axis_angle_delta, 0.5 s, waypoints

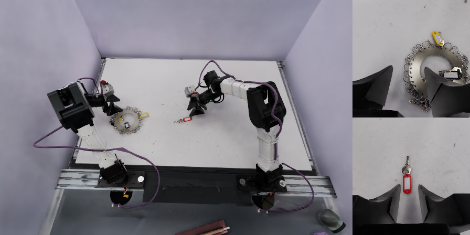R 334 5 64, -25 81 -53, 96 29 0, 36. L 365 371 74, 41 -81 -43, -90 -44 -3, 65. Camera -186 41 880, 51 3 -86, 3 -100 -2

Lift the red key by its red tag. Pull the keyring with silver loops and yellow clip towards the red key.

right position: -0.7 0.4 -1.7; rotation: 0.52 0.57 0.64 2.6; gripper: 3.6
left position: -0.7 -0.4 -1.1; rotation: -0.84 0.51 0.19 2.6; gripper: 6.4
